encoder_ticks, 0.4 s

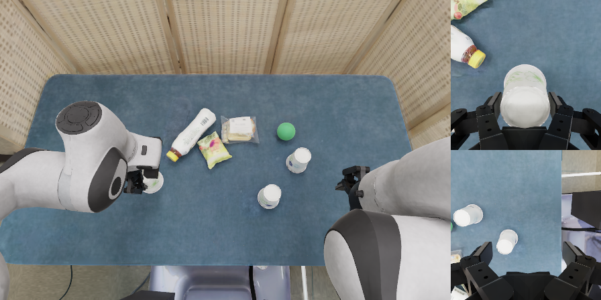R joints 1 -42 -1 -153 0 113 45, 334 -252 319, 3 1 -100, -100 1 -3, 85. L joints -2 -11 -1 -150 -2 139 40, 420 220 179, 0 -2 -100, -100 -4 0, 56. Camera 236 -17 862, 37 3 -93, 7 -100 0
2054,1575,2039,308,2047,3333,2563,85,2024,1918,2031,337,2029,3628,2503,56

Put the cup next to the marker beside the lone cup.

2054,1575,2039,308,2047,3333,2563,85,1991,1958,1978,373,2036,3631,2398,56
